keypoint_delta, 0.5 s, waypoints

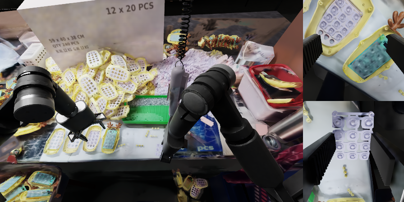R 25 535 151, -14 99 2, -17 0 -99, 42. L -251 536 222, -1 100 5, 77 -3 64, 73. Camera 597, -3 82 57, 100 4 0

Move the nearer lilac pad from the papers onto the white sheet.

R482505497497501494500501506 L500500500503501502496501497
